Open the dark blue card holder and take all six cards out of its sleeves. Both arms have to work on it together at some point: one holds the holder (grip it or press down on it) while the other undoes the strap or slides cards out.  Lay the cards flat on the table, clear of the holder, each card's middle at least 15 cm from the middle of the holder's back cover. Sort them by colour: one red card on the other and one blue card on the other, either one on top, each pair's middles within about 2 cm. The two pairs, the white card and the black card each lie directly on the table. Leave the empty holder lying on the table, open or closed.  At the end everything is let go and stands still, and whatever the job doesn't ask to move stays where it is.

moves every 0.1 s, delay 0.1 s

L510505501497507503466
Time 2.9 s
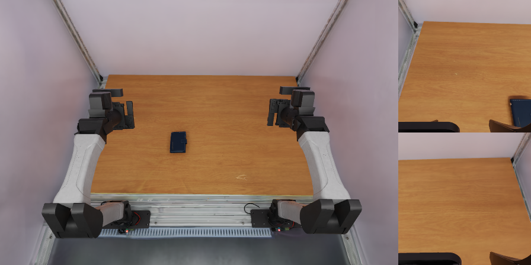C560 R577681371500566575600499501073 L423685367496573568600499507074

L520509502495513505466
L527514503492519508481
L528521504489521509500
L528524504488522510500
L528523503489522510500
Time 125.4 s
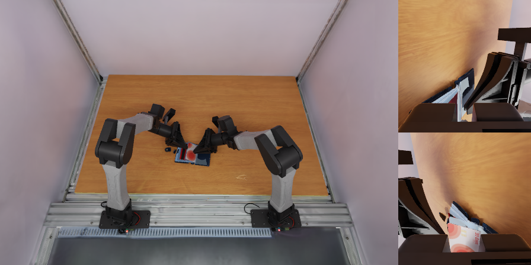C560 R493728357415552510552585495007 L486726358584553484553415498000

R509501500 L505511497
R507501500 L501515496498501502500
R504500501 L498519496498502503500
L495521497498502503500
L492524497499502504500
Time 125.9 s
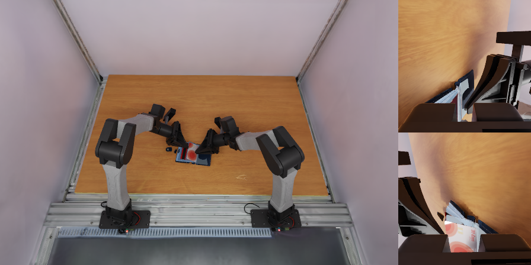C560 R495729357416553511552585493007 L487726358584552485552415497000

L492524497498501504500
R500500500 L492523497498501503500
L489523497497501503500
R499500500 L488523497497501503500
R498501500 L488521498497501503500
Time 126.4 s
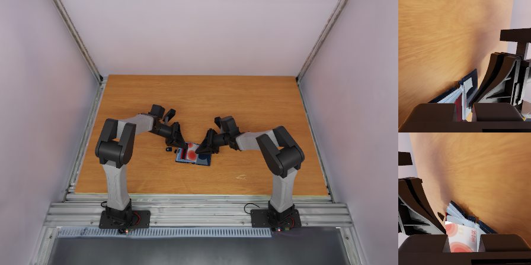C560 R495729357416552512552585494007 L486728358583554485554416495000

R497501500 L488519499497501502500
R497501500 L489518499497501501500
R497502499 L492517501
R497502499 L494515501
R497502499 L496514500
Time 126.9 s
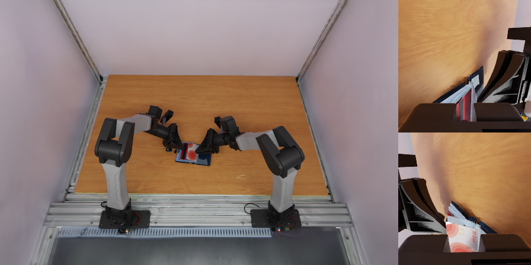C560 R495729357415552512552585495007 L483730357582555484555417496000

R498502499 L497513500
R498502499 L497513500
R498502499 L497513500
R499502500 L498510501
R499502500 L498509501
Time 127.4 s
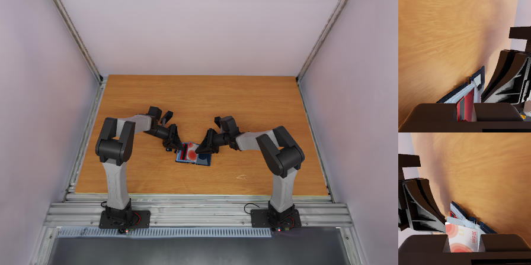C560 R495729357415552512552585495007 L482731357583553483554416497000

R499502500 L498509501
R499502500 L498509501501500503500
R499502500 L498508501501500504500
R499502500 L498508501501500504500
R499502500 L498508501501500504500
R499502500 L498508501501500504500
L498508501501500504500
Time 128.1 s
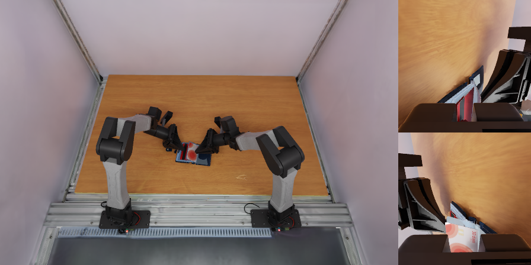C560 R495729357415552512552585495007 L482731357584552482552415498000

L498508501501500504500
L498508501501500504500
L498508501501500504500
R499499501 L498508501501500504500
R499499501 L498508501501500504500
R499498501 L498508501501500504500
R499498501 L498508501501500504500
R499498501 L498508501501500504500
L498508501501500504500
L498508501501500504500
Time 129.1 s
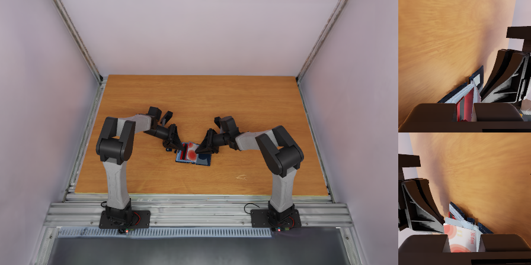C560 R495729357415552512552585494007 L482731357584552482552415498000

L498508501501500504500
R502498499 L499500501501500502500
R503497499 L500493500501500500500
R505495499 L500485501
R507494499 L499478501
R506494500 L507476503503500508500
R505493500 L514474506507500515500
R505493501 L523476507509500518500
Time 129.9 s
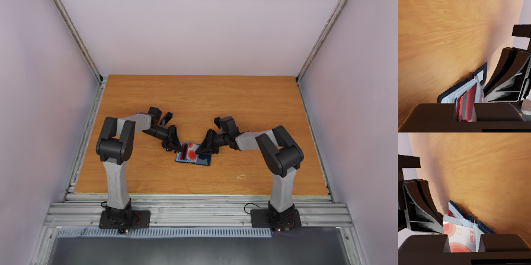C560 R495729356415552510552585493007 L481730355580556479558419502000

R505493501 L531479505509500518500
R505493501 L524486505506498512500
R505493501 L514492505504496506500
R504493502 L507494506503496501500
R503494502 L505495506503496499500
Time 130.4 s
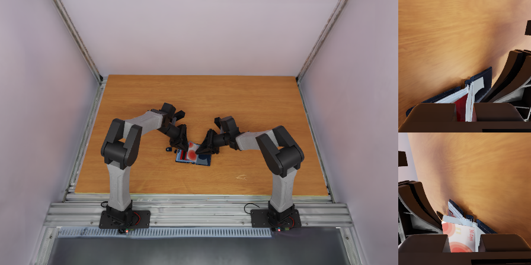C560 R495729356415552510552585493007 L489731355567572480572431494000

R502497500 L504495504502497500500
R502500498 L502495501
R501502498 L500499500
R501502498 L498503500501498501500
R501502498 L496505500
R501502498 L493506500501498502500
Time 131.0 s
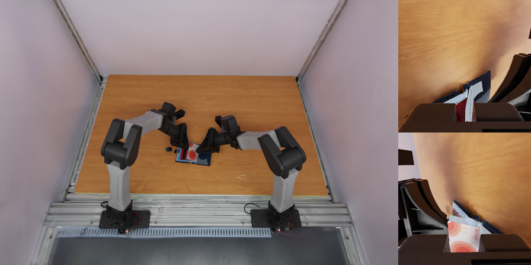C560 R496727357415552511551586495007 L489731356568571482572430494000

R501502498 L489506500500498502500
R501502498 L487506500500498503500
R501502498 L487506500500498503500
R500502499 L485506499500498503500
R498502500 L484506499500499503500
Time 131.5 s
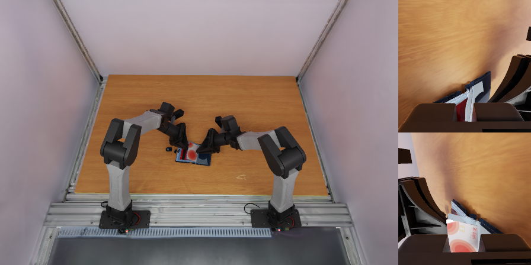C560 R496728357415552511552585494007 L488731357569571483571430494000

R498502500 L484506499500499503500
R497502500 L485506499500499503500
R496503501 L486506498501499503500
R496503501 L488506498500499504500
R497503501 L489506498500499504500
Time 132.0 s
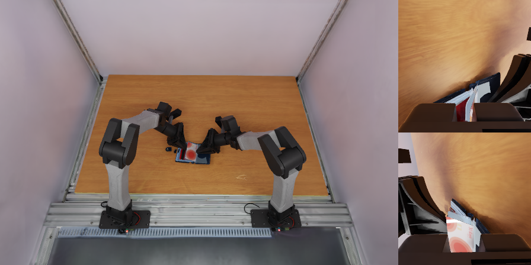C560 R496728357415552511552585494007 L486731357569570483571429494000

R497503502 L490506498500499504500
R497503502 L491506498500499504500
R498504501 L491506498500498504500
R498504501 L491506498500498504500
R499504500 L491506497500499504500
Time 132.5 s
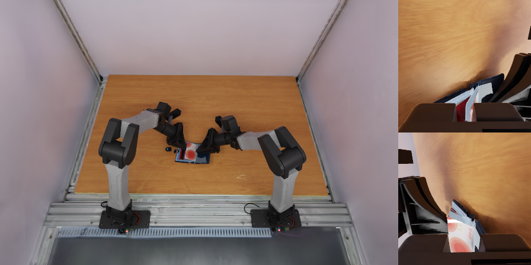C560 R496727357415551512551586495007 L485731358569570483570429494000

R499504500 L492506498500499504500
R499504500 L492506498500499504500
R499504500 L492506498500499504500
R499503500 L492506498500499504500
L492506498500499504500
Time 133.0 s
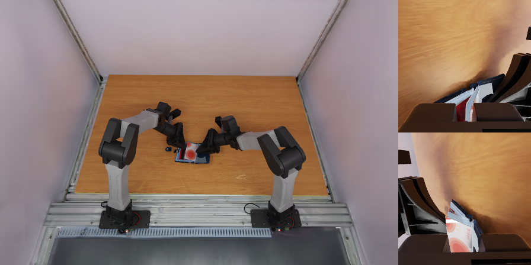C560 R496728357415552512552585494007 L485731358569570483570429494000

L492506498500499504500
L492506498500499504500
L492506498500499504500
R498495501500500498493 L495499499500499501500
R497491501500500497493 L498493500500499497500
R495485502500500496500 L493490500499499494500
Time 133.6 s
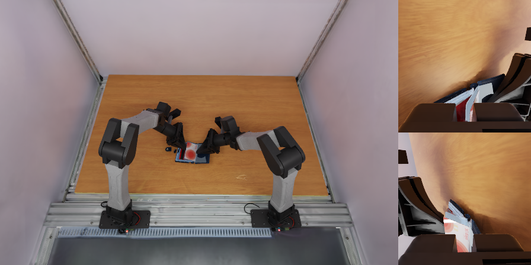C560 R496729356416554511553584493000 L485731358569570483570429494000

R494478506503500497500 L489486501499499490500
R489477508504500496500 L483487501498499485500
R483477510506500496500 L482487499498500479500
R479477510507500496500 L490495496498502480500
R479479510506500495500 L499501494498503482500
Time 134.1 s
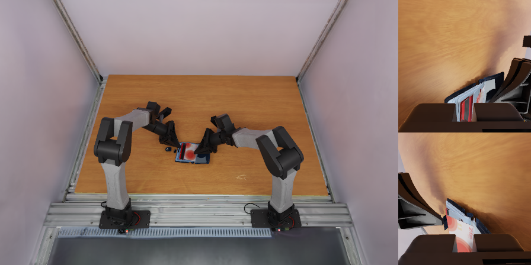C560 R492728356421561508560579490000 L476731360575564485565424497000

R486487508504501496500 L508504493498503486500
R492494508504501499500 L512504494499502488500
R498499506 L511498495500501491500
R499499505 L510496495499501493500
R499499504 L508500494498501495500
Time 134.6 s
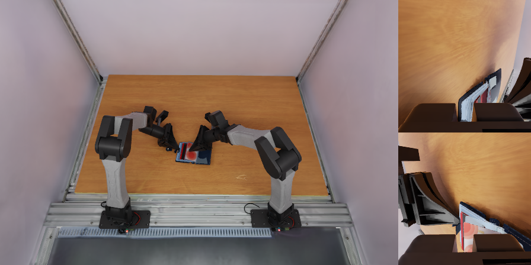C560 R488725357424564510563577493000 L476734360581557484557418496000

R499498504 L508504495498501495500
R499497503 L503514494498501500500
R499497503 L499522493499501504500
R499496503 L496527493500501508500
R499497503 L496527493500502508500
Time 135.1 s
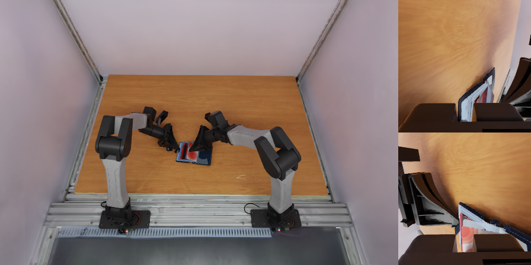C560 R488725357424564510564577493000 L476734360583554484554416497000

R499497503 L494532492500502511500
R500498502 L492535492500502513500
L491538492500502514500
L490541492500502515500
L488544491501502516500
L487546491501502517500
L486549491501503519500
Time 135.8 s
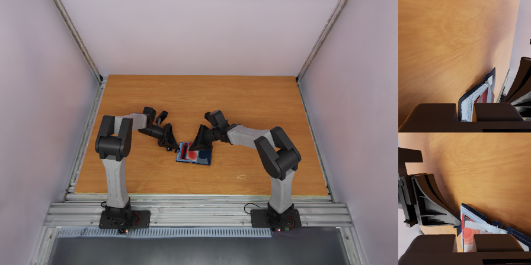C560 R487725358424564510563577493000 L476734360583553484553415497000

L485550491501503520500
L485550491501503520500
L485550491501503520500
L485550491501503520500
L485550491501503520500
L485550491501503520500
L485550491501503520500
L485550491501503520500
L485550491501503520500
R500503500 L485550491501503520500
R501507500 L485550491501503520500
R501511499499500499500 L485550491501503520500
R503516496498500497500 L485550491501503520500
R501518496497500497500 L485550491501503520500
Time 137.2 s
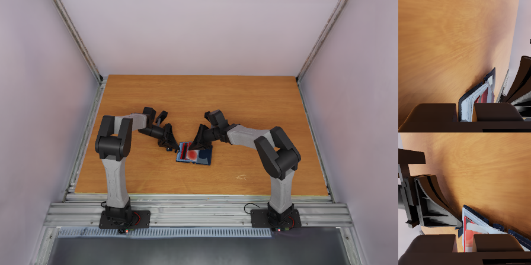C560 R487725358423563511563578494000 L476734360584553485553415497000

R499517497497501497500 L485550491501503520500
R497516497497501497500 L485550491501503520500
R494514497498501497500 L485550491501503520500
R494512497499500497500 L485550491501503520500
R493511497499500497500 L485550491501503520500
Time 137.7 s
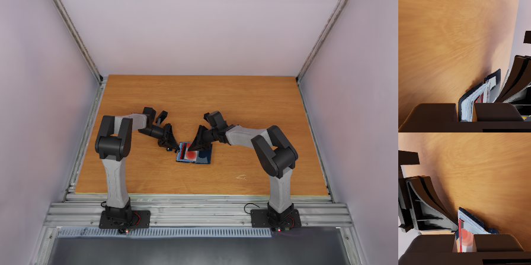C560 R486727359423563511563577493000 L476734360584553485553415497000

R493510498499500497500 L485550491501503520500
R493509498 L485550491501503520500
R493508498 L485550491501503520500
R493508498 L485550491501503520500
R495509497498500498500 L485550491501503520500
